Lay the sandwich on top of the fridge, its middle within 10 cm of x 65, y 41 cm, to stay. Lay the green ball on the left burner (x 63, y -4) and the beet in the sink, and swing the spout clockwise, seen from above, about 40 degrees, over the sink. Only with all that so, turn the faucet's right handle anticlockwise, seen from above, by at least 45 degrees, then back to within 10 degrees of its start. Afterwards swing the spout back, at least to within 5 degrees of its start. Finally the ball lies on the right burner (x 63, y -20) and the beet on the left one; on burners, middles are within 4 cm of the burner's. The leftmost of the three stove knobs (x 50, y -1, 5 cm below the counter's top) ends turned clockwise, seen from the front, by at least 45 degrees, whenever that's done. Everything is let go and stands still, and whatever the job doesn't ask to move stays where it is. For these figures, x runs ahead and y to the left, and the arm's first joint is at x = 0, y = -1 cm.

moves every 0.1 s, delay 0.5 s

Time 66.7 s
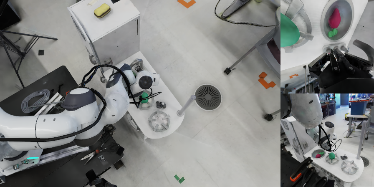C572 R501829392496587550438459567010e444700294

R505501499502471486500
R507501500502471486500
R509501500503471485500
R510503501503471485500
R510505501503474486500e496515500
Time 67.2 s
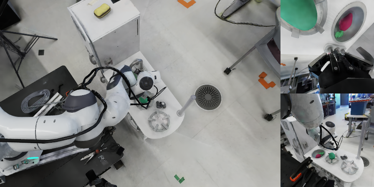C572 R503828389497587549413474542010e445700292

R511507501503476486500e495514503
R510507502502480489500
R510507502502483490500
R509507503501488493500
R508507503501492495500
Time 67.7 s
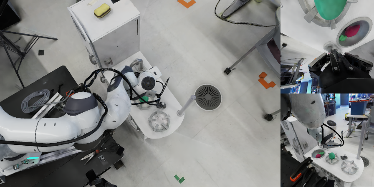C572 R504827389496587548401491508010e445701290

R507507504501495497500
R506507504501497498500e495511507
R506507504e495511507
R506507503
R507507502
